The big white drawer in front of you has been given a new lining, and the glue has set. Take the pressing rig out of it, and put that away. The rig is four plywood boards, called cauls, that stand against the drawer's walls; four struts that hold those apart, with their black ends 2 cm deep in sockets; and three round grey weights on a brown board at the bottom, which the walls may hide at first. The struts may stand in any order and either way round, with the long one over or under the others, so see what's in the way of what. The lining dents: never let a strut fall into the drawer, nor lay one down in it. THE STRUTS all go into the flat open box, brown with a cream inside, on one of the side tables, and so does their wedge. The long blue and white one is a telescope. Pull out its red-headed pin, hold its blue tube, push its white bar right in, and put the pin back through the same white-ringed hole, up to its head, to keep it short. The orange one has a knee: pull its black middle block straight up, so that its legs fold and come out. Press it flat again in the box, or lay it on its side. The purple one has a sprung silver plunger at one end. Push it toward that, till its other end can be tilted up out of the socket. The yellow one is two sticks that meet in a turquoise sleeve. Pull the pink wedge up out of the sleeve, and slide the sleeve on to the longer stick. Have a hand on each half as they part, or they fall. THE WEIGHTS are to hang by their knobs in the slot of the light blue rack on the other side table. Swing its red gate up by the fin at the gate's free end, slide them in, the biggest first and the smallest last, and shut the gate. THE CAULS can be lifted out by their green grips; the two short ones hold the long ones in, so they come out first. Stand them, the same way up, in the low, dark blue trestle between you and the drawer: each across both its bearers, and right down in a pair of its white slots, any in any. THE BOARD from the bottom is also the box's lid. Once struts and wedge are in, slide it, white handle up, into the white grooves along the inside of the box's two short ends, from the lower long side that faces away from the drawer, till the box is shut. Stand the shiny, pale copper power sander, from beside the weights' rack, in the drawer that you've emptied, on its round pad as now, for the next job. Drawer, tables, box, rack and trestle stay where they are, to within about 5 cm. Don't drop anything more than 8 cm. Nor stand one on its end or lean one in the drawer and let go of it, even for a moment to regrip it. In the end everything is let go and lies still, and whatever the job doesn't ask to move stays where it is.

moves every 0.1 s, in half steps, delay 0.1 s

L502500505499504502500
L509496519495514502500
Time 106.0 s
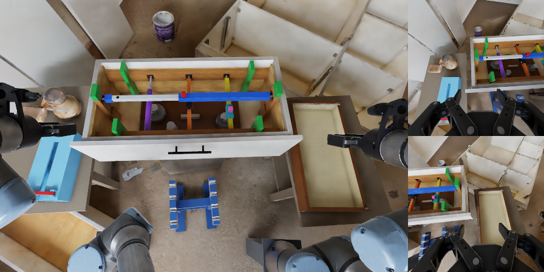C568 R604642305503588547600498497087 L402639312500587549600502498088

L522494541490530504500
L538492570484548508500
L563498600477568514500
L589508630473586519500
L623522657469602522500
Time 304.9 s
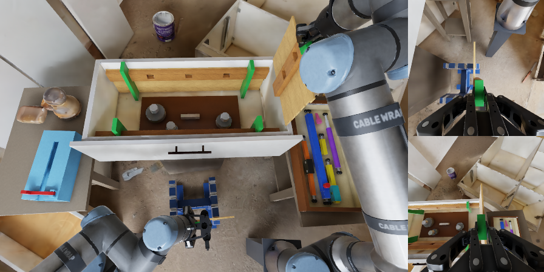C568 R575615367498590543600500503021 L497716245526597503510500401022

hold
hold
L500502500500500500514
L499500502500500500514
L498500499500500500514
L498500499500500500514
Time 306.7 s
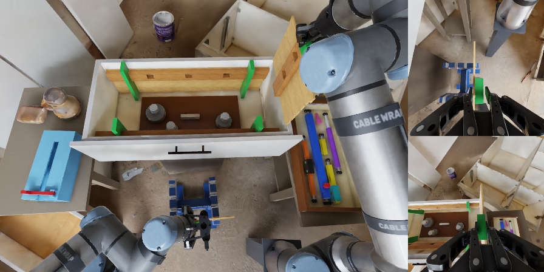C568 R575615367498590543600500503021 L497716244525597503511500401036

L491462501
L491460501500500500516
L491460501500500500516
L491456501500500500516
L491460501500500500516
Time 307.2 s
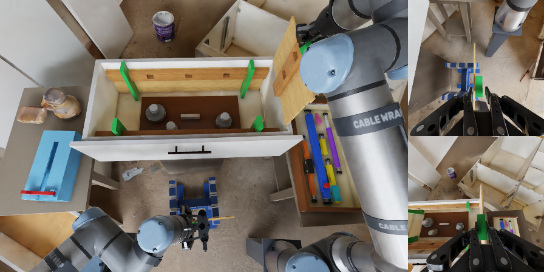C568 R575615367498590543600500503021 L495710244525597503511500401042

L494470500
L496480500
L498488499
L500494500
L502496501
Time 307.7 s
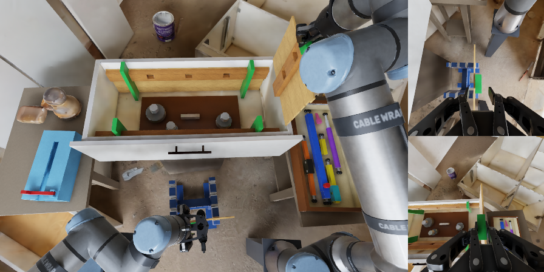C568 R575615367498590543600500503021 L494706244525597502511500401052

hold
hold
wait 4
L492486518500492500500
L473450560500474500500
L437400610500450500500
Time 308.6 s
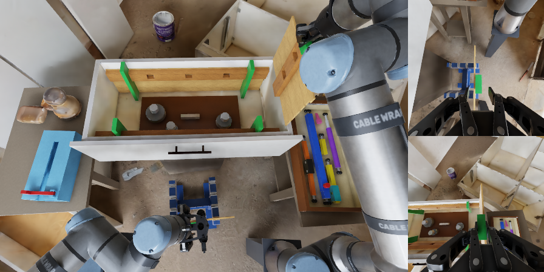C568 R575615367498590543600500503021 L494705245526597503511500401052

L398350648503428499500
L407368626502436501500
L380350622502428501500
L373354599502430501500
L384372575502438501500
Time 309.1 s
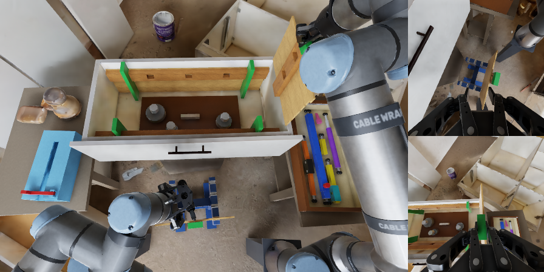C568 R575615367498590543600500503021 L482687263523597511541500409052

L413406548500454500500
L444442526500470500500
L469470511500484500500
L485486505500492500500
L493494501
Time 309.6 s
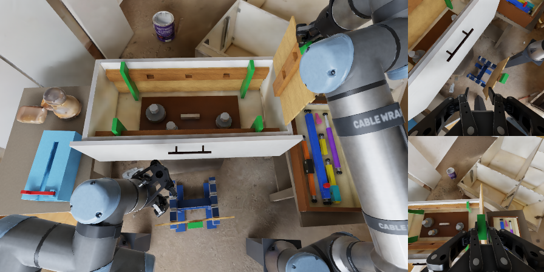C568 R575615367498590543600500503021 L470674271520597516560501420052

L496496500
hold
hold
hold
hold
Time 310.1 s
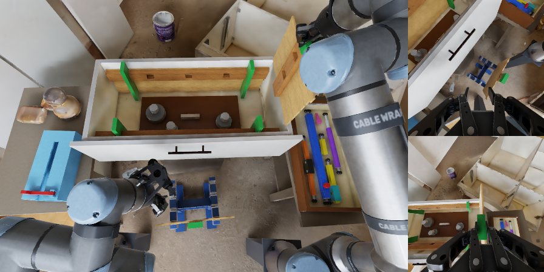C568 R575615367498590543600500503021 L470673271520597516561501421052

hold
L489498528500488500500
L453494597503458499500
L396488689503416499500
L320486767505374498500
L338488729505390498500
L369494669503418497500
L331498673506410496500
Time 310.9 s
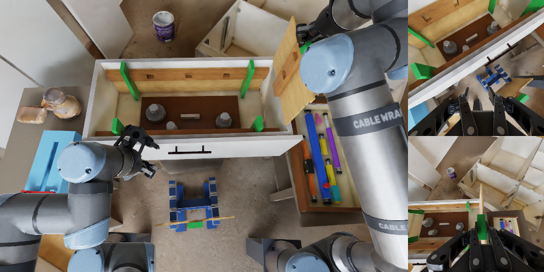C568 R575615367498590543600500503021 L454671297512596525588501452052

L300502675506402496500
L328502643505418498500
L340504620505428498500
L393504575503452499500
L433504546503470499500
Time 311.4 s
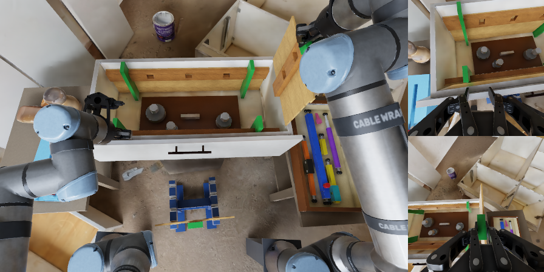C568 R575615367498590543600500503021 L430671319501595530600501493052

L464502524501484498500
L482502512501492498500
L491500505
L497500503
hold
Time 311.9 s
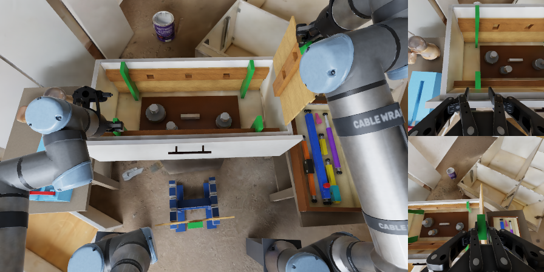C568 R575615367498590543600500503021 L423671323499595531600500503052

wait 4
R485496489500496500490
R441488458500484500490
R383478411500464500490
R322466350498442499490
R345472367498448499490
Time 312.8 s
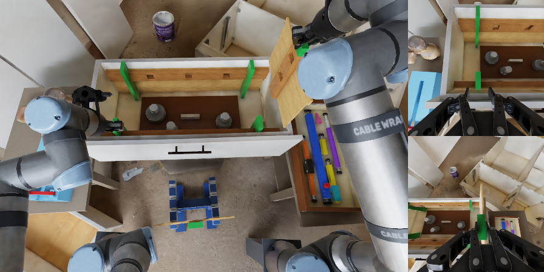C568 R571614365497590543600500507021 L423671324499595531600500503052

R318468318498434499490
R308468273498420499490
R346476308498434499490
R345478269498422499490
R393486326498442499490
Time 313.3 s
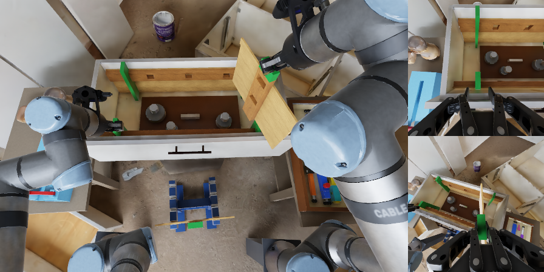C568 R542609336482591538590500543021 L424671324499595531600500503052

R394490291498430499490
R407494271501424498490
R417498256501418498490
R437502270500422500490
R460504319500438500490
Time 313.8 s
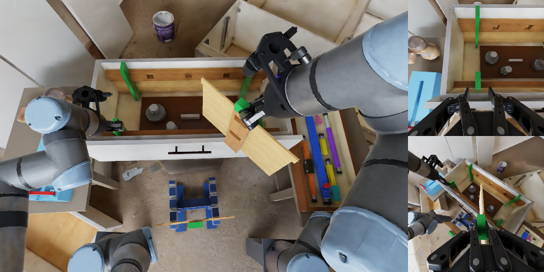C568 R525607304470591528568500573021 L423671323499595531600500503052

R479506379500458500490
R490504429500476500490
R496504464500488500490
R497502481500494500490
R499502491
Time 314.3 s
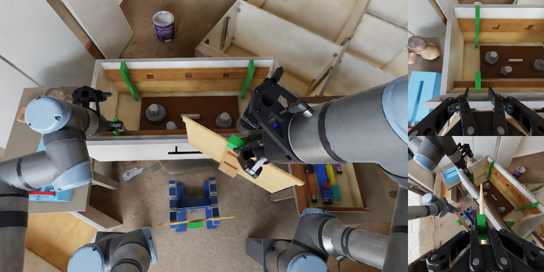C568 R521608285465591521551500586021 L423671323499595531600500503052

R500500496
hold
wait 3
R493508501
R476530501500494500490
R448562500500488500490
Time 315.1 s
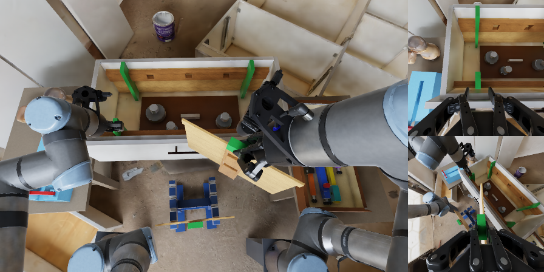C568 R521608284464591521550500587021 L423671323499595531600500503052

R417604496500478500490
R392648488500470500490
R375690477500462500490
R370728464500456500490
R399686467500464500490
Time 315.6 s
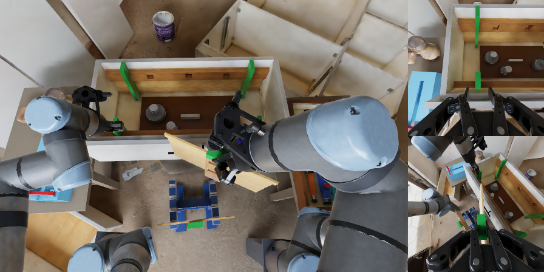C568 R509625283462591517539500592021 L423671323499595531600500503052

R409706454500462500490
R421722439500460500490
R433746422500454500490
R451698434500464500490
R469704424499462502490
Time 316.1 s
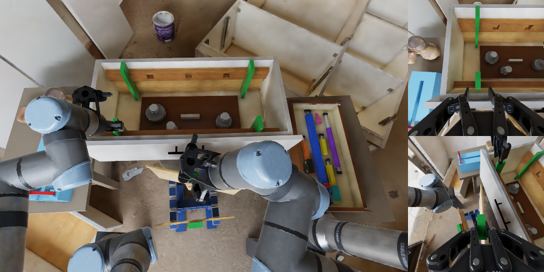C568 R494658276460591508519500598021 L423671323499595531600500503052

R485700420499462502490
R498702415501462503490
R511690416501464503490
R518662425501468503490
R520620441499476502490
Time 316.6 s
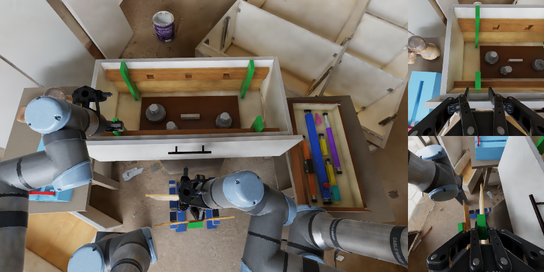C568 R492687264458591500500500600021 L423671323499595531600500503052

R516578461499484502490
R509544478500490500490
R505522489
R502512494
R501506498
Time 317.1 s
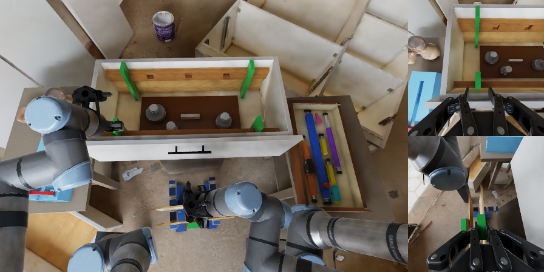C568 R494699258458591496491500600021 L423671323499595531600500503052

hold
hold
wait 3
R500510500
R500522500
R500528500
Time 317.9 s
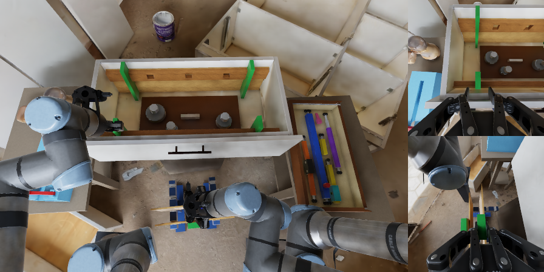C568 R494700258458591496490500600021 L423671323499595531600500503052

R500532500
R500530500
R500530500
R500528500
R500528500
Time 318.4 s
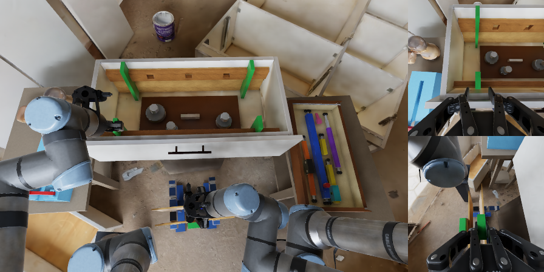C568 R494705258458591496490500600021 L423671323499595531600500503052

R500528500
R500528500
R500526500
R500524500
R500522500
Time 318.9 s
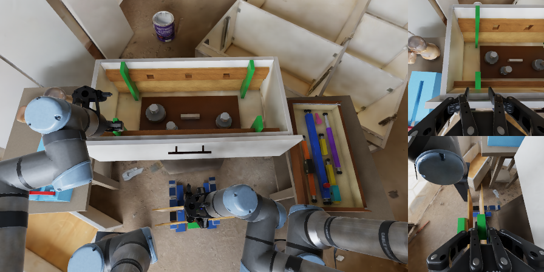C568 R494709258458591496490500600021 L423671323499595531600500503052

R500520500
R500518500
R500516500
R500514500
R500512500
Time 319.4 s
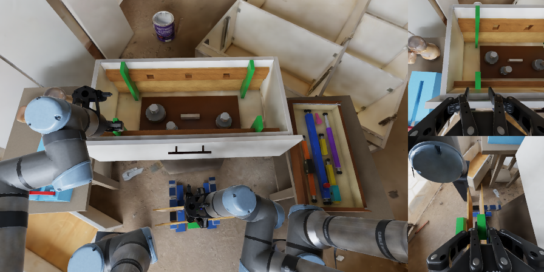C568 R494712258458591496490500600021 L423671323499595531600500503052

R500512500
R500510500
R500510500
R500510500
R500510500
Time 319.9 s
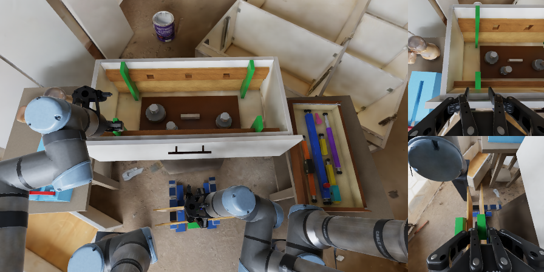C568 R494714258458591496490500600021 L423671323499595531600500503052

R500508500
R500508500
R501508498
R501508498
R500508500
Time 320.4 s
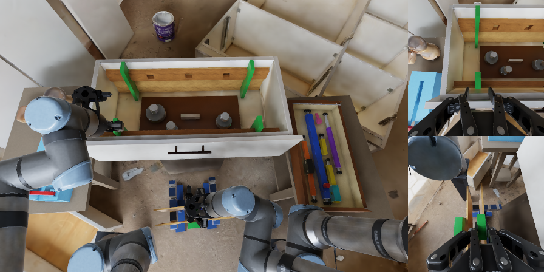C568 R494715258458591496490500600021 L423671323499595531600500503052

R500508500
R500508500
R500506500
R500506500
hold
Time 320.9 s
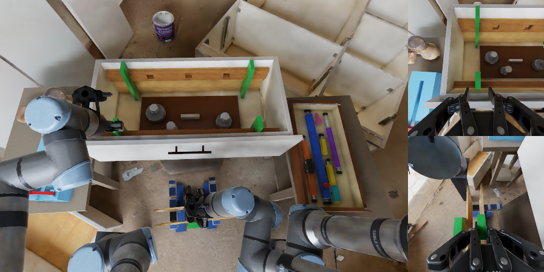C568 R494716258458591496490500600021 L423671323499595531600500503052

hold
hold
hold
hold
R502500501500502500515
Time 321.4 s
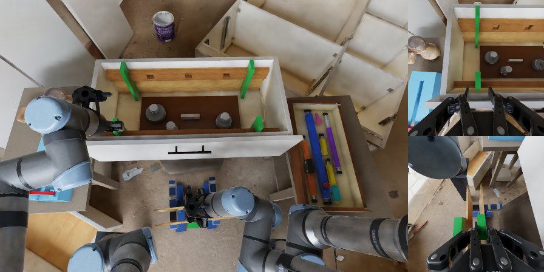C568 R494716258458591496490500600021 L423671323499595531600500503052

R502500501500502500515
R502500501500502500515
R500498500500500500515
R500498500500500500508
hold
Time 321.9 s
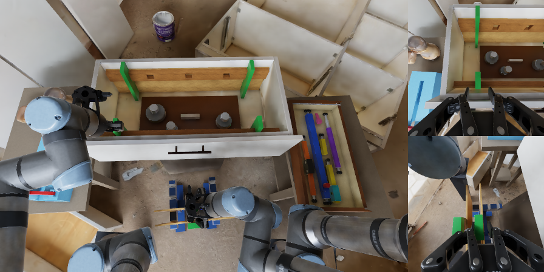C568 R494716258458591497491500600036 L423671323499595531600500503052

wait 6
R504490500
R511480500
R515468500
R519462501
R516466502
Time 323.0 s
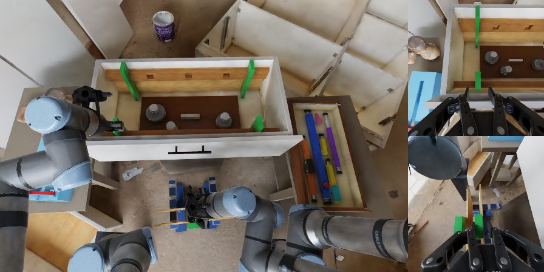C568 R495714258458591496491500600036 L423671323499595531600500503052

R516466502500500500516
R518464503500500500516
R520462504500500500516
R518466503500500500516
R514474502
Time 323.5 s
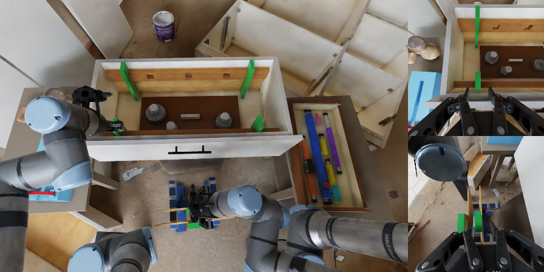C568 R497709258458591496491500600050 L423671323499595531600500503052

R508484501
R504492500
R502496501
hold
hold
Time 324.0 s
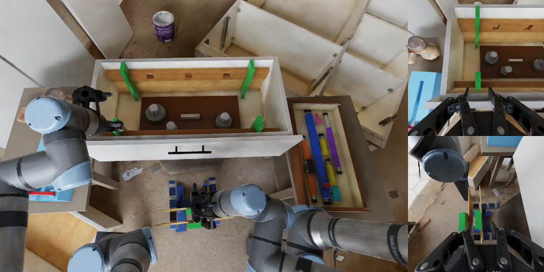C568 R499706258458591496491500600052 L423671323499595531600500503052

hold
R504492510500508500500
R515468537499524497500
R535434573498550495500
R563394610497574492500
R596358635497596492500
R627334643497610492500
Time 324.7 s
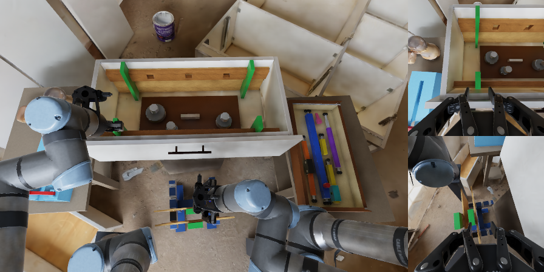C568 R502699266460591503508500600052 L423671323499595531600500503052

R610366611498588495500
R624366599500588496500
R622378581501578498500
R607398561501564498500
R578428541501546498500
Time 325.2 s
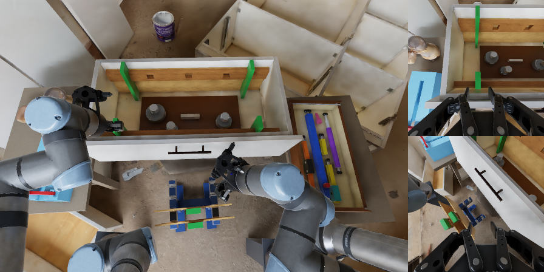C568 R519678283468593520553500585052 L423671323499595531600500503052

R550456525500528500500
R527476513500516500500
R512490507500508500500
R506496502
hold
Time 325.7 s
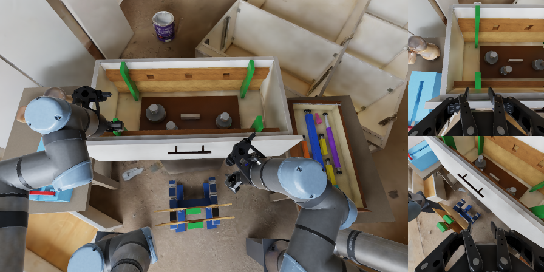C568 R527671287472593525566500575052 L423671323499595531600500503052

hold
hold
hold
R511500526500512500500
R543498589502548501500
R595498667504592502500
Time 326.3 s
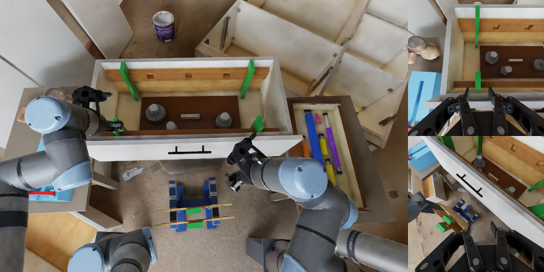C568 R528671288472593525568500574052 L423671323499595531600500503052

R651502731506630502500
R637502697506612502500
R664506700507618503500
R649508659506596502500
R613506614506570502500
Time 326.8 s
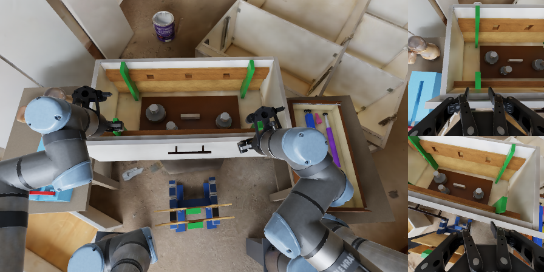C568 R545671315489592538596500528052 L423671323499595531600500503052

R576504573504546502500
R542502539502524501500
R520502519502512501500
R509500510
R505500504
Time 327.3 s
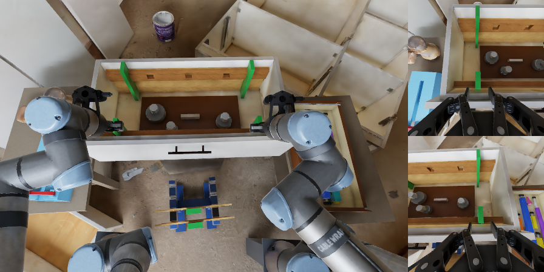C568 R557672326498591541600500505052 L423671323499595531600500503052

hold
hold
hold
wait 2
R498512504498500499490 L498512504500500500490
R497522507498500499490 L499524508500500500490
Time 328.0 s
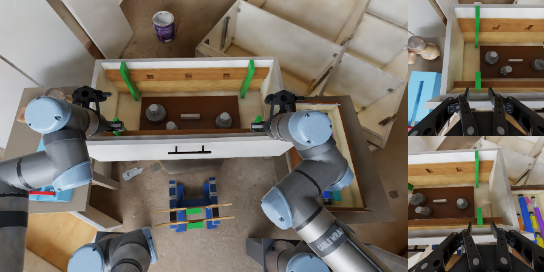C568 R557672327499591542600500503052 L423671323499595531600500503052

R497532512498500499490 L499532513500500500490
R499534513 L499534513
R498536514 L499536513
R499534513 L499534513
R499532513 L500534511
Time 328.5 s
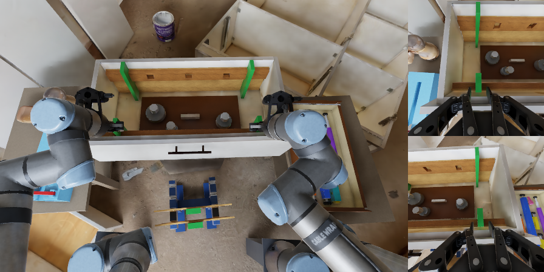C568 R557675329499591541600500503042 L423675325499595531600500503042

R499530513 L500532511
R500528511 L500528511
R500524511 L501524509
R500518506500500500460 L500516506500500500460
R500512504500500500460 L501512503500500500460
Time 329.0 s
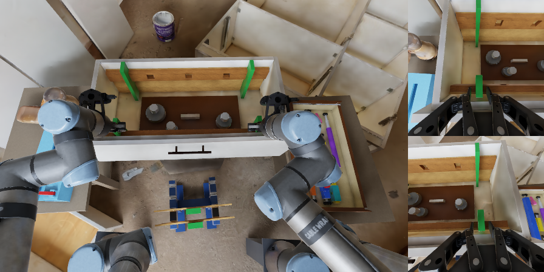C568 R557679331499591541600500503042 L423680327499595531600500503042

R501508503500500500460 L500506500500500500460
R500506500 L500504500
R500504500500500500473 L500502500500500500471
R500502500500500500483 L500502500500500500483
R500502500500500500483 L500502500500500500483
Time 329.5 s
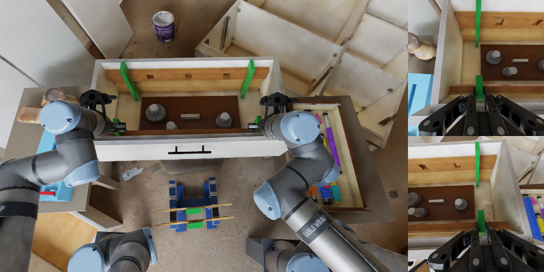C568 R557680331499591542600500503017 L423681327499595531600500503018

R501502498500500500483 L500502500500500500483
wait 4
R502492501 L502490501
R501480503 L501478503
R500468504 L500466504
R500456506 L501454509
R499458508 L499458508
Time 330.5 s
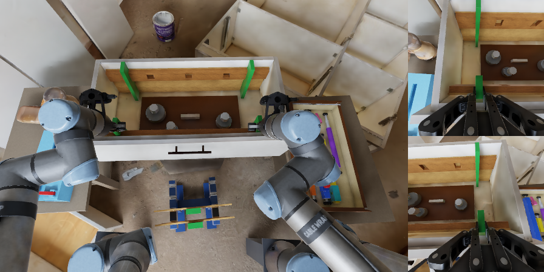C568 R557679331499591541600500503017 L423679327499595531600500503018

R500468506 L500468506
R500478504 L500480504
R501486503 L501488503
R501490503 L501492503
R499492502 L499494502
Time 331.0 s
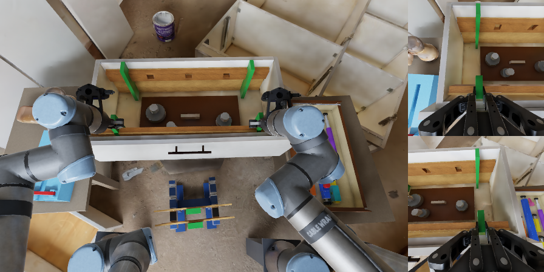C568 R557675332499591541600500503017 L423675328499595531600500503018

R499496502
hold
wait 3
R500490500 L500490500
R500478500 L500478500
R500466500 L500466500
